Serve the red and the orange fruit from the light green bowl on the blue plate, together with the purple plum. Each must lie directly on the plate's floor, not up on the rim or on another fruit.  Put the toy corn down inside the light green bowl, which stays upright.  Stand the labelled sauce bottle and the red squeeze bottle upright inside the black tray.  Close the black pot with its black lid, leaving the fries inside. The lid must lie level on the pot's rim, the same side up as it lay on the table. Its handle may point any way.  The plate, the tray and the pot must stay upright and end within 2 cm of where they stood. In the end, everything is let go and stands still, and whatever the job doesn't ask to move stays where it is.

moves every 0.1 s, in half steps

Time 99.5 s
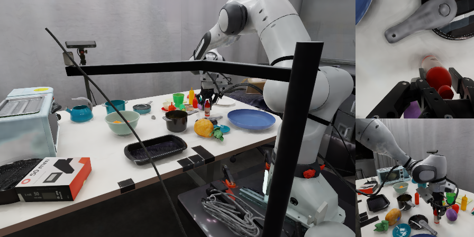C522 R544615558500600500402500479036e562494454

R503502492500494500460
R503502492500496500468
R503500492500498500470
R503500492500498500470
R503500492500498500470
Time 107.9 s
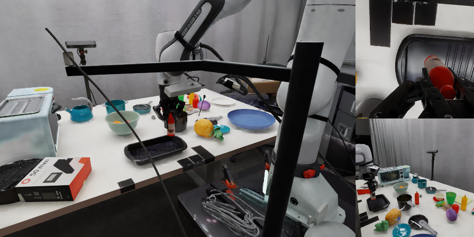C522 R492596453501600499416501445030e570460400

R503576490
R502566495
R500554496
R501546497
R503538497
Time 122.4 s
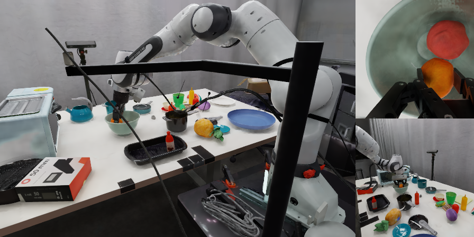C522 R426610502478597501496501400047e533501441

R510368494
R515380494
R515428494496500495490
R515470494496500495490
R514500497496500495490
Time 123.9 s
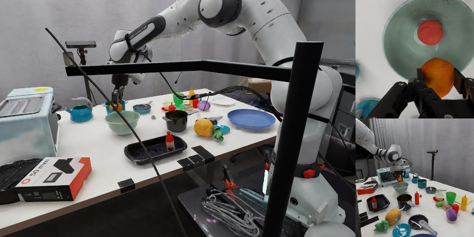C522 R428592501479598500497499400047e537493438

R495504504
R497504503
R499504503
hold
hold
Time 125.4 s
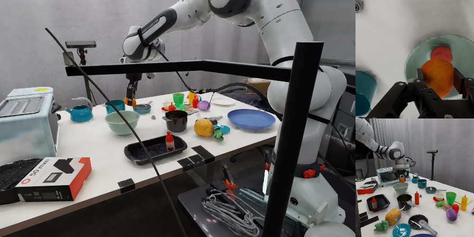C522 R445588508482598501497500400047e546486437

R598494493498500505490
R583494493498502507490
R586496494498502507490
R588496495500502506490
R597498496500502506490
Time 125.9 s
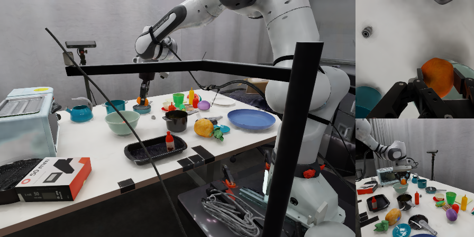C522 R460589511482598500497499400047e553480436

R579496494500502506490
R582496495501502508490
R585498497501502508490
R596500498501502508490
R578498497500502506490
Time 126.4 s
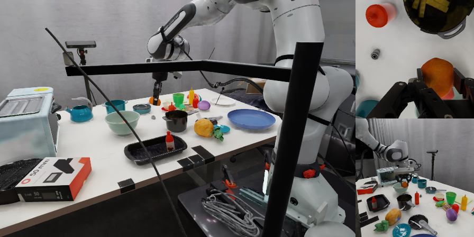C522 R475590514482598499498499400047e559476434

R581496498502502506490
R584496499503502507490
R593498502503502507490
R579496499503504507490
R582496500502504506490
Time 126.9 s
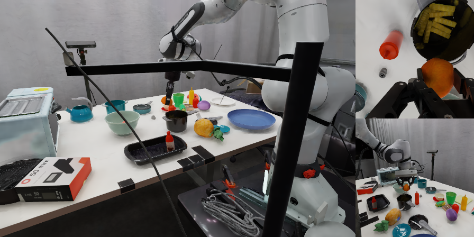C522 R490591517482598499498498400047e565473432

R586498500504504505490
R596498503504504505490
R578498501504504505490
R582498502505504507490
R585498503505504507490
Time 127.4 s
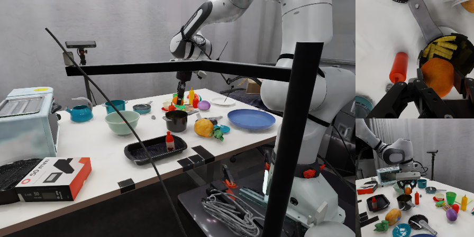C522 R504592519482598498498498400047e569471431

R595500505505504507490
R579498503504504505490
R581498504504504505490
R583498504504504505490
R592498504504504505490
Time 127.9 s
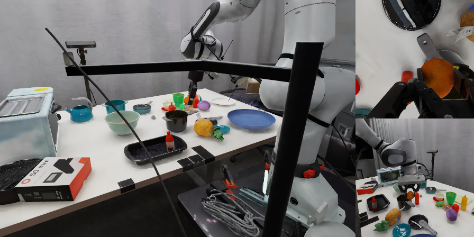C522 R518593522482598498498498400047e573470430

R576496502504504505490
R578496501504504505490
R582496500503502507490
R591498503502502506490
R577496499502504506490
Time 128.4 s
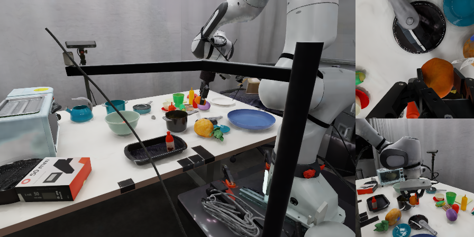C522 R533594526481598499498499400047e576469430

R579498499502504506490
R578496497502504506490
R590498499
R573496495
R576496496
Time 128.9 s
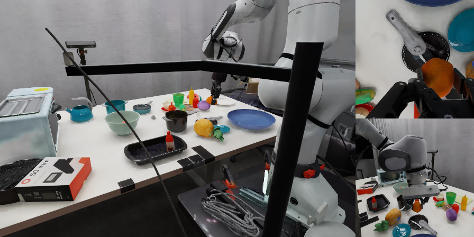C522 R548595529481598500498500400047e580469430

R578496495
R585496498
R569496496
R571498500500502506490
R572498504500502506490
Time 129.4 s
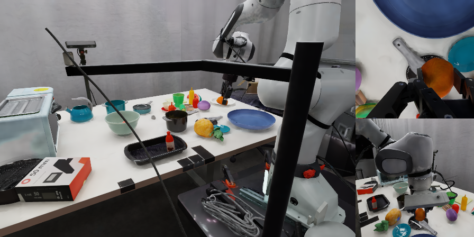C522 R563596531482598500498500400047e583469431

R583500508500502506490
R566498508500504506490
R567504512500504506490
R571508515500504506490
R578514518500502506490
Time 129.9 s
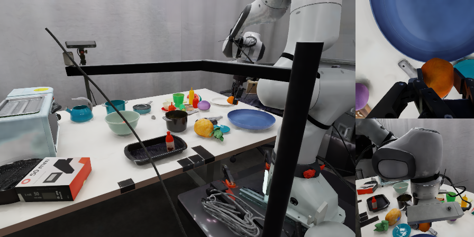C522 R577597533482598500498500400047e587470432

R564512515500502506490
R562526516500502506490
R560538517500502506490
R565550517500502506490
R549540515501504508490
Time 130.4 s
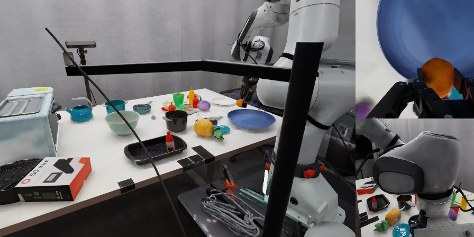C522 R590603535482598499498498400047e590473437

R529554512503504507490
R511568511503504507490
R502570510504504505490
R500570511506504504490
R499564513506504504490
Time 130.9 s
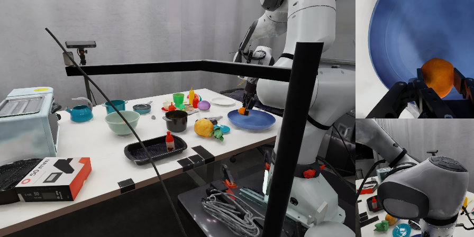C522 R593614535481598497499497400047e593479443

R499546513508504503490
R497530514508504503490
R499514513508504503525
R498504512508506503525
R498500512508506503525
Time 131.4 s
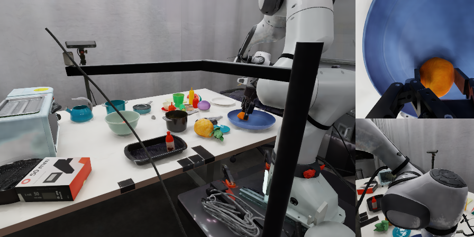C522 R593620535481598497499497400059e593481446

R499500509506506504517
R499500509506504504508
R498500507506504504500
R500500506505504502500
hold
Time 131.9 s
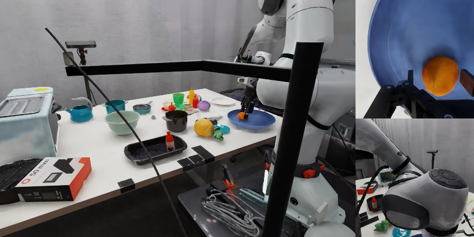C522 R593619537479598499497499400072e593481446

hold
R502502495
R502502493
R502500493
R502482495
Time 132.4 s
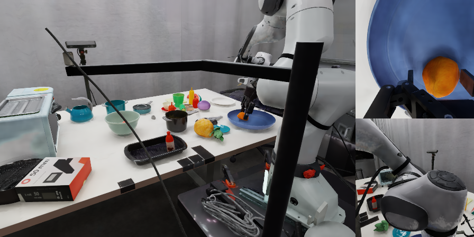C522 R593620537479598500497500400072e593482446

R501462497
R501428497
R500398496
R497392488
R498400484
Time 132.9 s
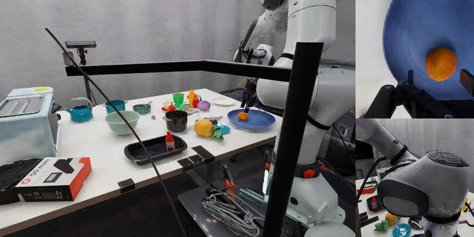C522 R593609539479598503497502400072e592477442

R497432482
R498462479493502498500
R498484479493502498500
R499494481493502498500
R499494481493502498500
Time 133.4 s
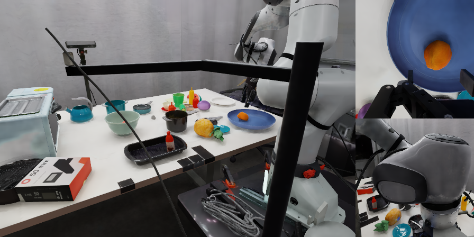C522 R593603538478598503498502400072e592474438

R500492485493502498500
R501490487495502498500
R501490491
R502492495
R503496497
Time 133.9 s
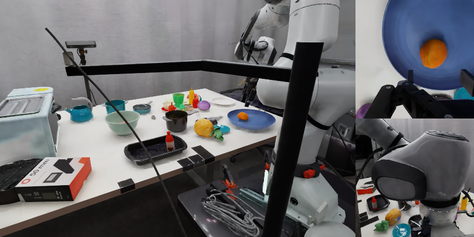C522 R592602537479598501496500400072e591474437

R503500497
R502504499
R502504499
hold
hold
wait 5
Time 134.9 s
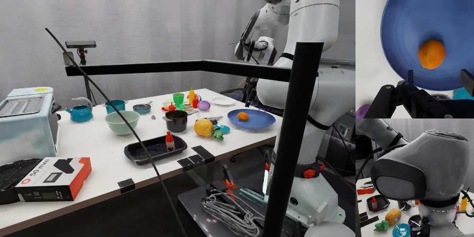C522 R593602536479598500497500400072e591474437

R483498517499500498511
R466496533500498496511
R443494553500498494508
R430494568500498494500
R427498576500498494500
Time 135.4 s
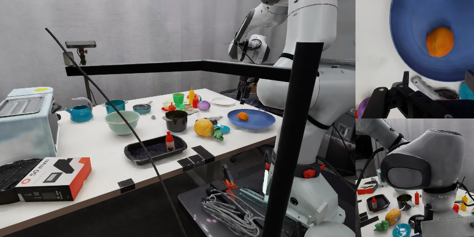C522 R585600541483599501498501400084e588475439

R428500578497498493500
R430502579497498493500
R430502579497498493500
R431502581497498493500
R431502581497498493500
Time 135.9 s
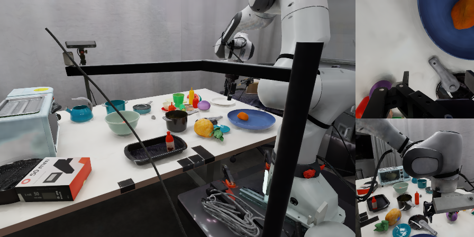C522 R572598552488599501500501400084e584479445

R432504583497498493500
R432504583497498493500
R432504583497498493500
R432504583496498491500
R434506582496500491500
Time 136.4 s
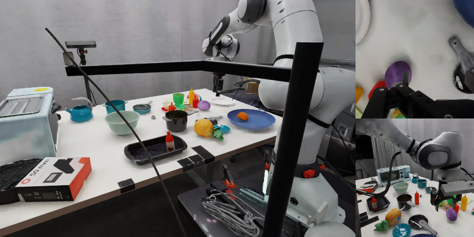C522 R557595565494600501502501400084e577489453

R438506578497500493500
R446508571498500494500
R458510562498500494500
R469512551
R475512544499500496500
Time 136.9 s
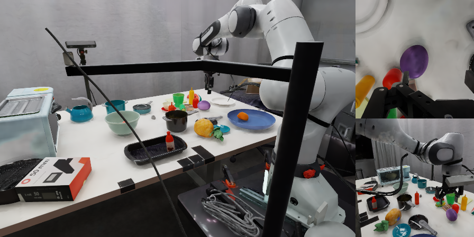C522 R548595573497600500503500400084e572498459

R479510539
R483510533
R483510528499500498500
R484510526
R485510523
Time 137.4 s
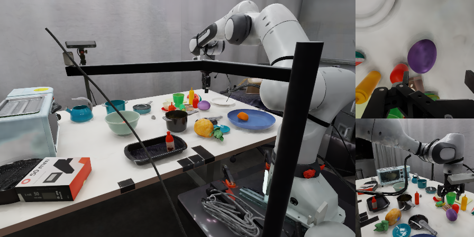C522 R544594578499600501504501400084e570505462

R485510523497500497500
R490510519
R493512516
R496514512
R499512509
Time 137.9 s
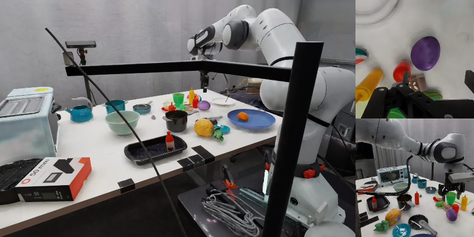C522 R542594580500600500504500400084e568509464

R500512506
R500510504
R500510504
R500508504
R499504503
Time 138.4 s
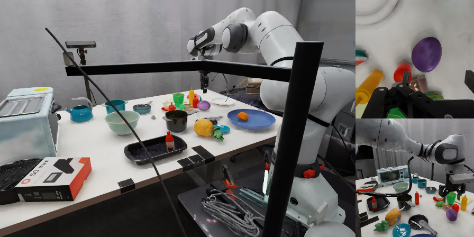C522 R542596580500600499504499400084e568512465

hold
hold
hold
hold
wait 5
R502512499500516500500
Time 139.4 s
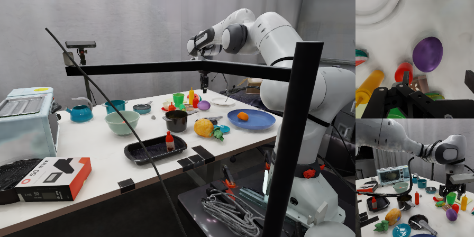C522 R542596581500600499504499400084e568513465

R504526500500532500500
R507540502501542502500
R505552502501548502500
R503564507503538503500
R499572509504526505500
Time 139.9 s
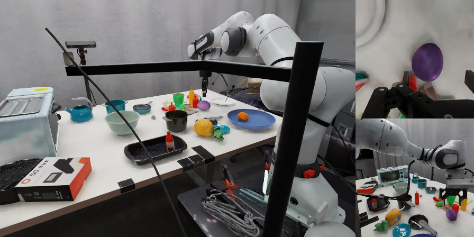C522 R544602580502600498479498402084e568515466

R496574510504514505500
R495572509504506505500
R493562509504504505500
R493554509504502505500
R493544509504502505500
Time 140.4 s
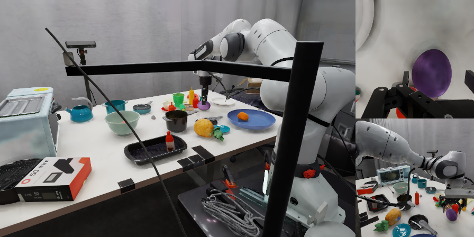C522 R545614580502600497476498403084e568520467

R494536511506502504500
R492526512506502504500
R492520512506502504500
R494516511504502505500
R494514511504502505500
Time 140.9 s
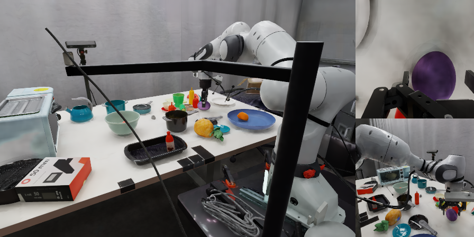C522 R545618580502600497475498403084e567521468

R494510511504502505460
R494508511505502507460
R492508512507500506460
R492508512506500504460
R497508508503500503460
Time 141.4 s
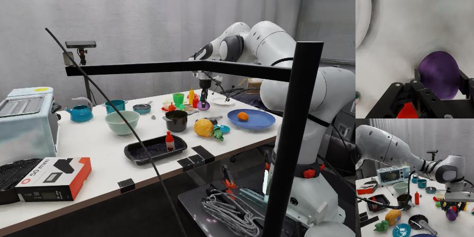C522 R544618581501600499474499403054e567522468

R499508503501500502460
R498506501501500502460
R498504501501498502460
hold
hold
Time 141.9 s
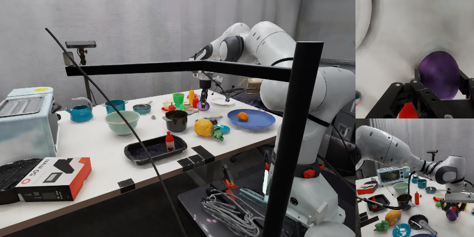C522 R544619581500600500474500403054e567522468

hold
hold
R501484497
R501464497
R501426497
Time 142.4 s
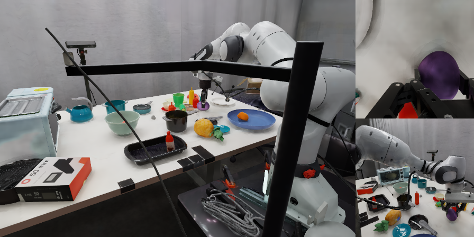C522 R544618582500600500475500403054e567521468

R500392496
R502382493
R503386486
R504418483
R504450483495500498490
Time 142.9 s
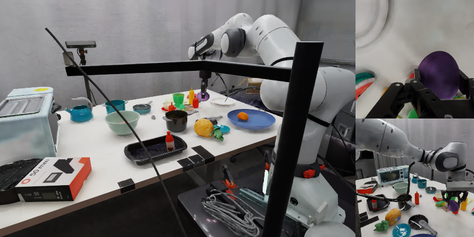C522 R543603583499600502475502403054e568515466

R504474483495500498490
R506484483493500498490
R506484483493500498490
R505482485495500498490
R504480490
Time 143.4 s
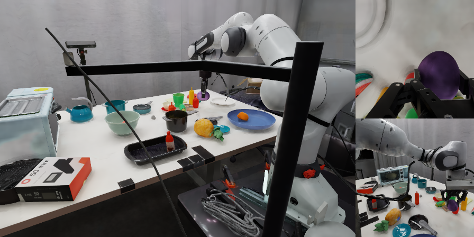C522 R543602582499600501475500403054e568514466

R504482494
R505488496
R504496499
hold
R502506499
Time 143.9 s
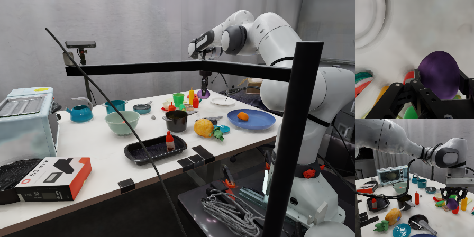C522 R544600581500600500475500403054e568513465

R502506499
R501504502
hold
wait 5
R521498487502512499490
R541498473500522500490
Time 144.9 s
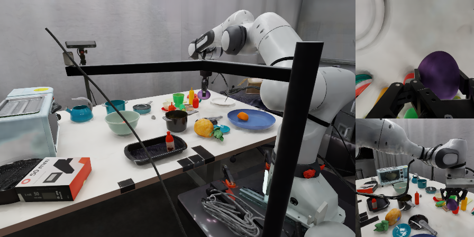C522 R545600581500600500473500404054e568512465

R561496454500534500490
R571490440501542502490
R559488438499538503490
R557486428500540504490
R556486424500544506490
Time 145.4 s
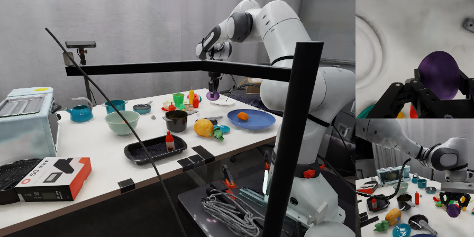C522 R558600574503600500454501411054e572500460

R546490432500538506490
R552490430500540506490
R554490429502544506490
R544490437502538506490
R548488436503540507490
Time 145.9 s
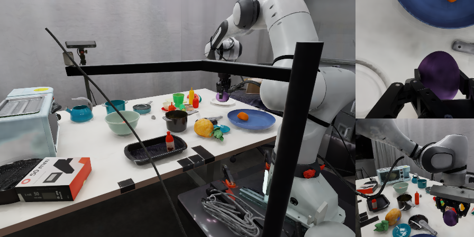C522 R571599564503600499435501424054e575489453

R551488434503542507490
R544488442503538507490
R549488440502540506490
R551488439504544505490
R541490447504538505490
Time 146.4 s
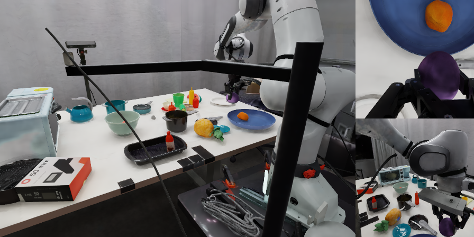C522 R583598554503600498419501441054e578482447

R544490444505540507490
R548488442505542507490
R540488450505538507490
R546488447504540505490
R550488446504544505490
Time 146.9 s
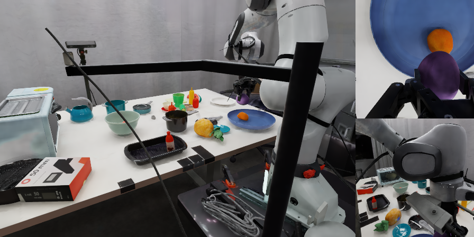C522 R593597545502600498409501458054e580477441

R542490453504538505490
R545494452507540506490
R548496449507542506490
R541498456506538504490
R541514456506530504490
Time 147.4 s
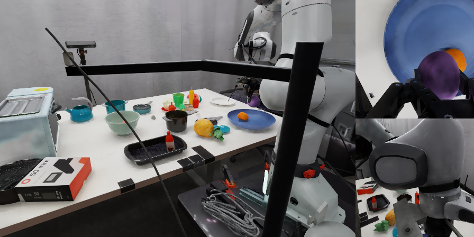C522 R606598534502600498402501482054e583472436

R539530459506522504490
R535538464504516505490
R522556479504512505490
R507572495506508504490
R497566508505504502490
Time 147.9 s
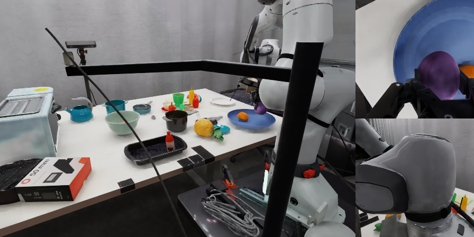C522 R613607527501600498400501490054e585472436

R493566514
R491562516
R494546517
R497534519504500505490
R497520519506500504527
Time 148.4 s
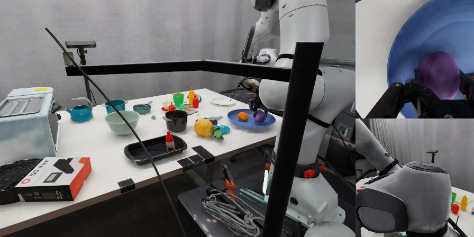C522 R612616526502600498400501490054e584476441

R495510521506500504527
R495504521506500504527
R493504520504502505519
R493504520503502503510
R495504519
